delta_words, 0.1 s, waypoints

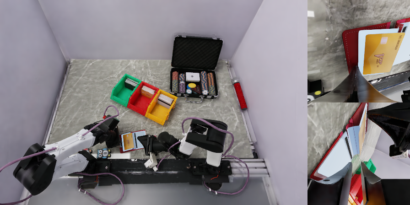R -46 923 316, -90 44 9, -44 -89 -7, 18. L -156 942 298, 29 93 22, 92 -34 20, 0. Camera 960, 2 86 51, 100 -2 0

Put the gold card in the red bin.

R left 23 down 6 near 7 tipleft 1 close 2 L down 3 tipaway 0
